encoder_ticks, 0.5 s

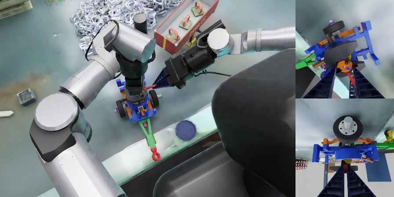R joints -57 -61 72 -91 -135 31 10, 384 -37 132, 11 77 -63, -99 16 3, 8. L joints -88 32 -73 -74 88 85 -31, 396 26 153, -4 2 -100, 85 -52 -5, 39. Camera 92 151 918, 31 -17 -94, -48 -88 0
1401,1357,2871,1008,515,2401,2165,8,1046,2411,1220,1208,3050,3015,1694,39

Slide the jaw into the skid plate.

1396,1361,2875,1008,518,2396,2172,0,1046,2411,1220,1208,3050,3014,1694,38
